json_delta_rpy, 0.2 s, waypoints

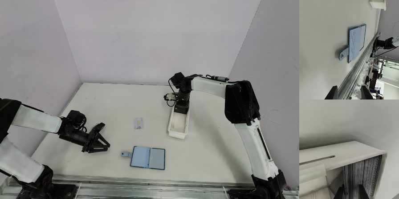R 487 -176 65, 41 -12 -91, 88 -23 42, 16. L 181 215 65, -6 -88 -47, -3 -47 88, 30. Camera -183 19 664, 76 0 -65, 2 -100 2

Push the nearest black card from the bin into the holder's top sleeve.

{"right": {"position": {"x": -1.0, "y": 0.0, "z": 5.1}, "rotation": {"roll": -0.2, "pitch": -0.3, "yaw": 0.2}, "grip": 0.05}, "left": {"position": {"x": 0.1, "y": 0.1, "z": -0.1}, "rotation": {"roll": 0.5, "pitch": 0.2, "yaw": -0.3}}}
